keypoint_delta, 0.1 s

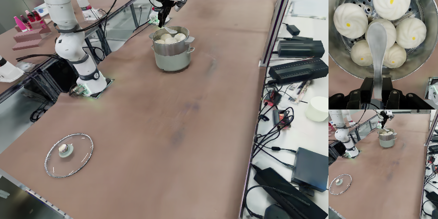R -84 470 1131, -38 91 18, -44 -1 -90, 15. Camera 746, -11 74 66, 99 14 0

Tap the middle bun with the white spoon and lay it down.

R498518498493500487506501513
